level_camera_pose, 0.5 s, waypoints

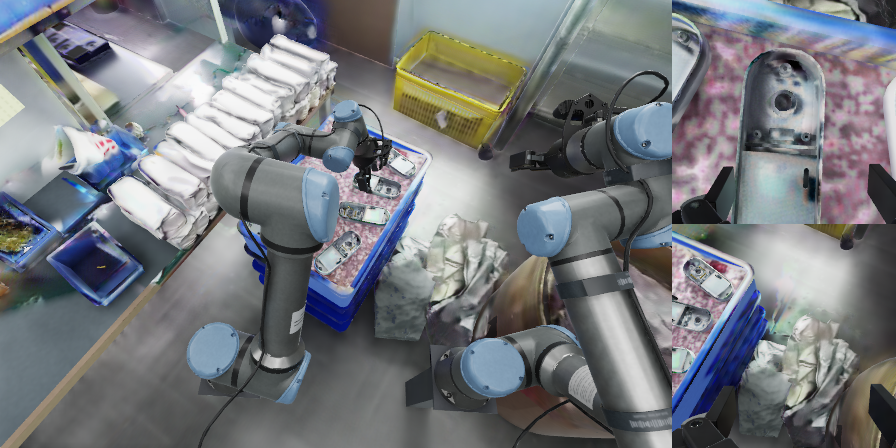R 437 622 489, 3 88 48, 100 1 -7, 87. L 138 1001 723, 33 94 -8, -26 1 -96, 87. Camera 1046, 1 87 49, 100 -1 0
R609656372503588548600501493087 L534750431533594492474501404087

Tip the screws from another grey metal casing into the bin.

L516749399537591518534505406087
